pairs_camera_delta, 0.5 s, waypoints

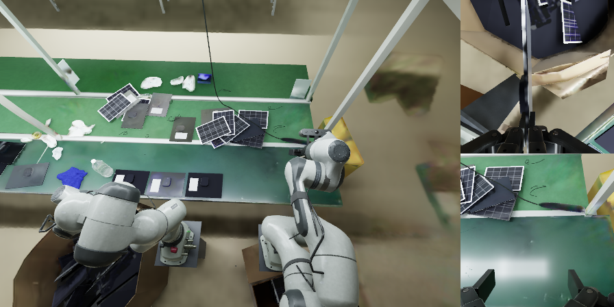R 341 -2 972, 3 0 100, 100 5 -3, 88. L -604 350 1094, 23 55 80, -52 -62 58, 5. Camera 1265, -1 -48 -88

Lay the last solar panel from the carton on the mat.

L: position x=+144 y=-134 z=+21 rotation rx=-10.9 ry=+9.3 rz=+6.5 grip=-5
